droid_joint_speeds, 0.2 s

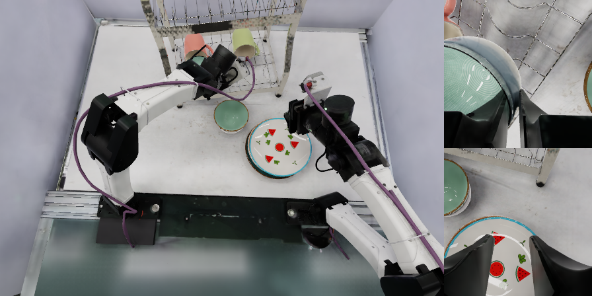R joints 20 51 40 -21 -3 -1, 276 -197 190, 79 33 -52, 39 -92 -1, 41. L joints -39 114 89 -35 -17 27, 405 66 110, 56 -8 -82, -73 -50 -45, 13. Camera -38 -2 827, 30 1 -95, 4 -100 0

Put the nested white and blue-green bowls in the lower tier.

[0.00, 0.00, 0.00, 0.00, 0.00, 0.00, 0.54, -0.01, 0.02, 0.04, -0.04, -0.04, -0.03, 1.00]
